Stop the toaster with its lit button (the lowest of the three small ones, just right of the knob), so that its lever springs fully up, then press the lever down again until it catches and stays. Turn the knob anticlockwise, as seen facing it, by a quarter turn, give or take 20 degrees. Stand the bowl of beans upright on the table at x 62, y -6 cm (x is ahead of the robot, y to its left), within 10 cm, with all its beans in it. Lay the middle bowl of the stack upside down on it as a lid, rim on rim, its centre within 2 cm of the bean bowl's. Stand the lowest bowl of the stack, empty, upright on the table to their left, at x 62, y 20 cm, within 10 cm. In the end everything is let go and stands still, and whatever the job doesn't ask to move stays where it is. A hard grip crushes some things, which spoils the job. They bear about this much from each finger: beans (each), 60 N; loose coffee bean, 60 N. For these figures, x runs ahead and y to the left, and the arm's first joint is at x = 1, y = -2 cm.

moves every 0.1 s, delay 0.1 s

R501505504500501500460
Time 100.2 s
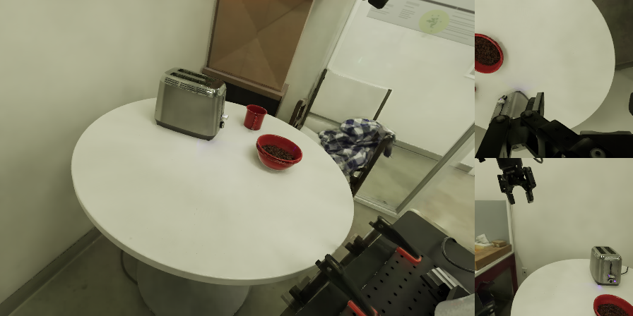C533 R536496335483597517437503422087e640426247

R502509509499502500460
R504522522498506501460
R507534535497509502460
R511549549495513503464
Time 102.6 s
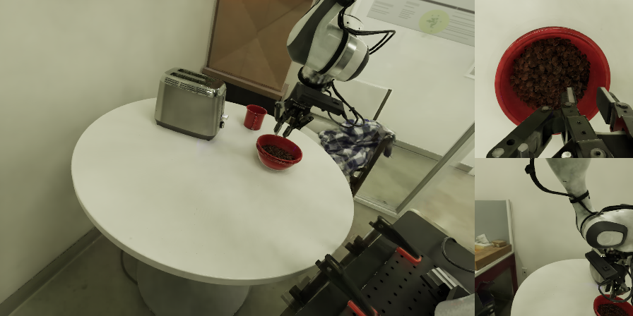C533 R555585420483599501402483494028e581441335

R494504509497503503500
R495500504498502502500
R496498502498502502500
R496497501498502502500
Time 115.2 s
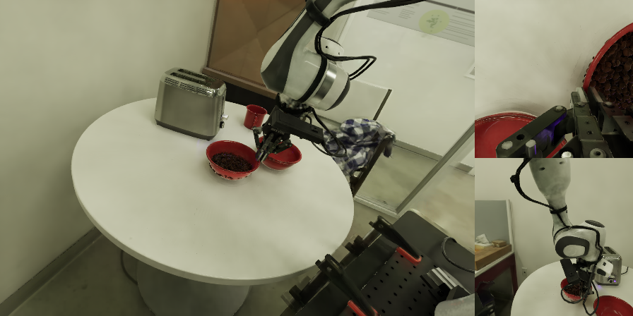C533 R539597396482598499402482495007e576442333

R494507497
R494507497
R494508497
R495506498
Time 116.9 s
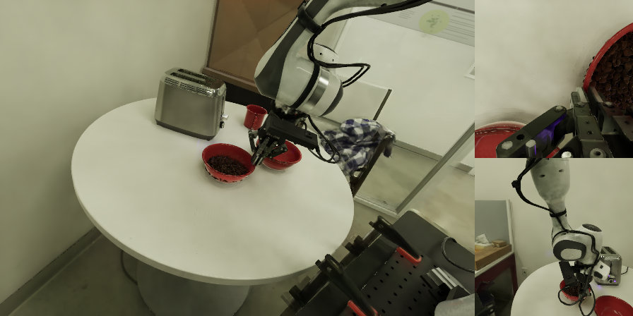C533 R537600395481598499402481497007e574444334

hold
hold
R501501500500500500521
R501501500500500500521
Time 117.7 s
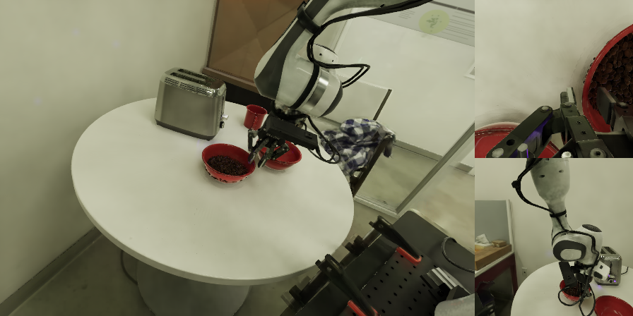C533 R537600394481598499402481497028e574444334

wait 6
R502493500
R503487500
R508473505
R513459509
R519459517499500502500
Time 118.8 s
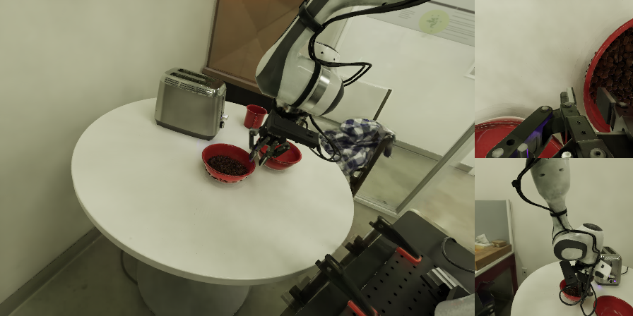C533 R538597398481598501402481497028e576443333

R523464522498499503500
R525474523497499503500
R526484528497499503500
R524490531497498503500
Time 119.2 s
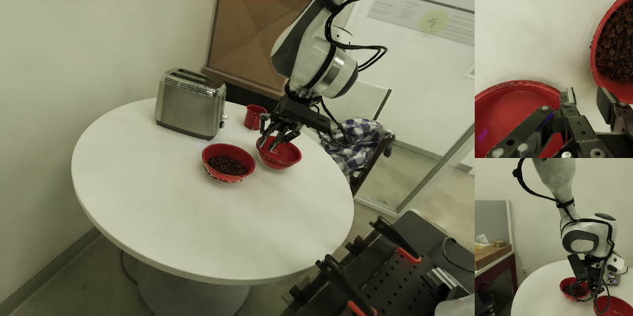C533 R545589406478598502402478498028e580439333

R520494530497498503500
R514498525497498503500
R511501521497498502500
R508503517497498502500
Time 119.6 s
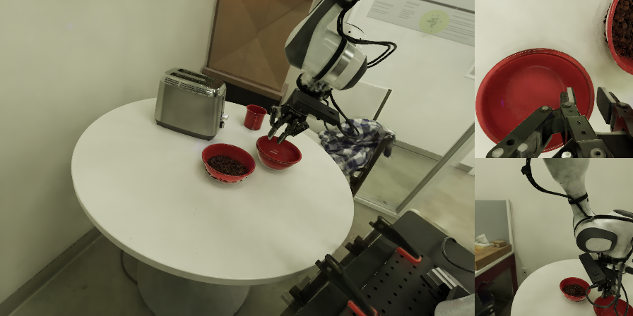C533 R551586415475597502403475498028e584440335

R506503515497498501500
R506503513498498501500
R505502511498498501500
R505502509497498501500
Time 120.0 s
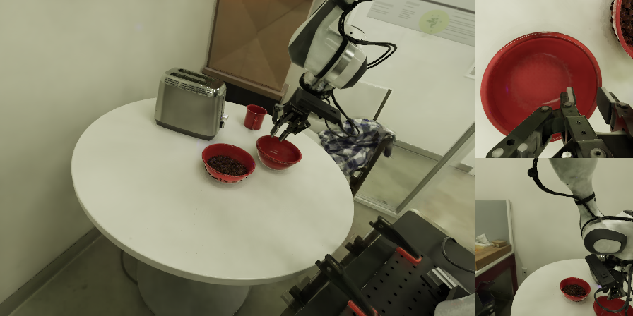C533 R553587419474596502404474498028e586442337

R504502508497498501500
R504501509497498501500
R505501508497498501500
R504501506497498501500
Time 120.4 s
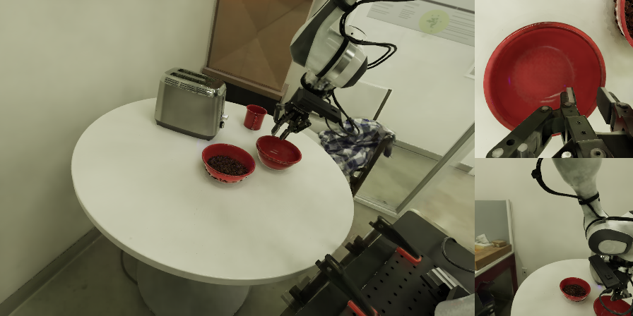C533 R554586421473596501404473498028e586443339

R503502503
R501502501
hold
hold
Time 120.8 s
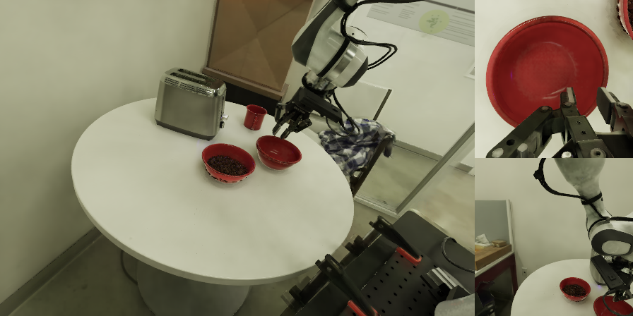C533 R555587422472596501404472498028e587443339

hold
hold
hold
hold
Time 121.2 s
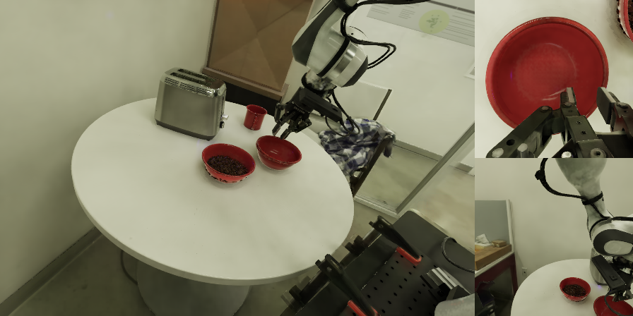C533 R555587422472596499404472496028e587444340

hold
hold
hold
hold
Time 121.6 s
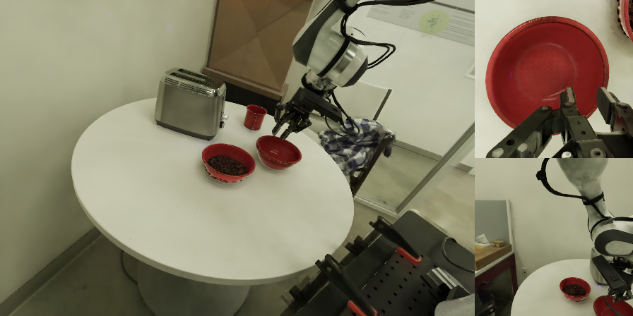C533 R555587422472596498404472496028e588444340

hold
hold
hold
R504500500
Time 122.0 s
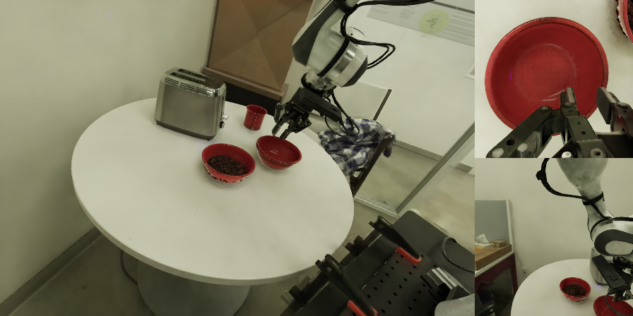C533 R555587422472596498404472497028e588444340

R508501500
R518502501
R527504501501500501500
R538506500501499502500
R545507499501498503500
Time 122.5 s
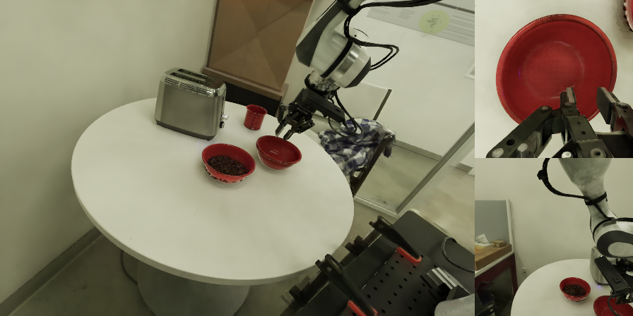C533 R561588424472596499404472499028e591444341

R536506497500498504500
R535505496500499505500
R534505496501499505500
R532506496501499505500
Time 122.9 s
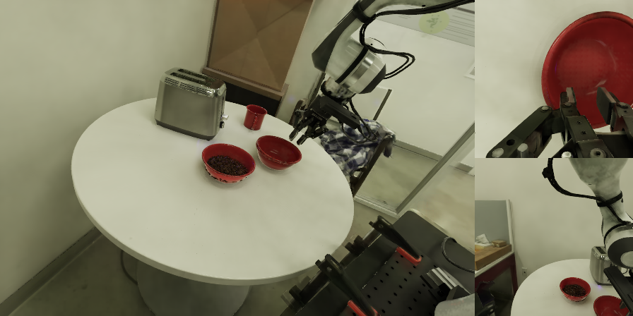C533 R574590424470595498405470499028e597445343

R530508495501498504500
R519512495501498504500
R508516496501498503500
R498517496501499503500
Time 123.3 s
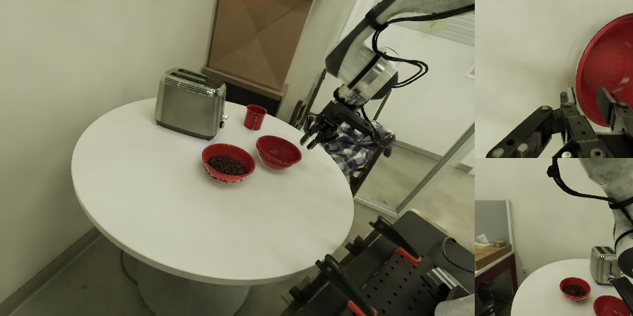C533 R582593424467594498406467499028e601446345

R493517498
R492516502
R494514504503499501500
R497511505503499500500
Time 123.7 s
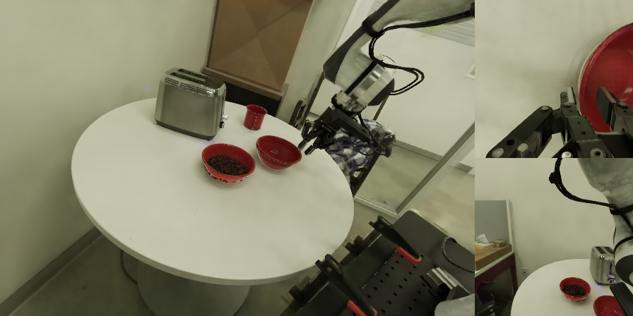C533 R580597422466594496406466499028e602448346

R498510505503499500500
R498510505504500500500
R498511505504500500500
R498511505504500500500
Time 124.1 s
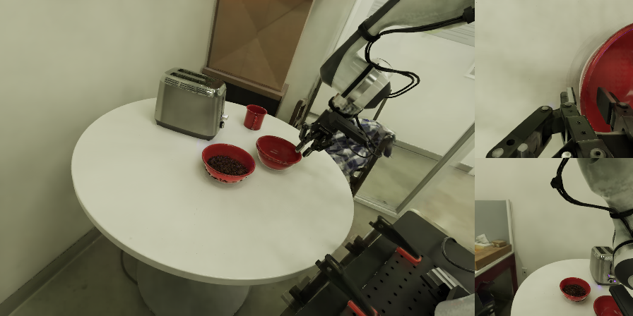C533 R579599422466594496406466499028e601450348

R498511504503499500500
R499508505503499500500
R500506505503499500500
R500504505503499500500
